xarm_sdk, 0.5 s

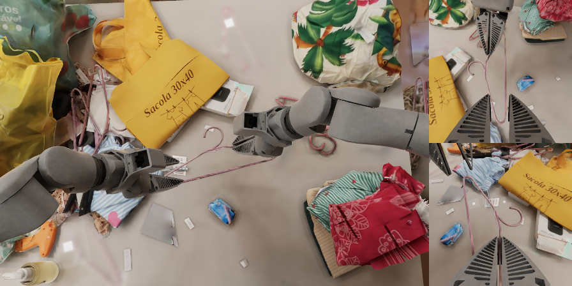R 402 4 117, 0 50 -86, 100 -2 -1, 5. L 323 152 180, 15 -44 -89, -96 -27 -3, 38. Camera 175 -27 1056, 24 9 -97, 2 -100 -9
right.set_servo_cartesian([402.4, 4.4, 116.6, -179.5, -30.3, 88.4])
right.set_gripper_position(35)
left.set_servo_cartesian([323.2, 151.8, 179.6, -178.1, -27.5, -75.4])
left.set_gripper_position(270)

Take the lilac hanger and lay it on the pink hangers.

right.set_servo_cartesian([439.2, -116.3, 101.8, -179.9, -30.3, 86.0])
right.set_gripper_position(0)
left.set_servo_cartesian([306.0, 208.3, 210.9, -179.2, -37.6, -65.6])
left.set_gripper_position(282)
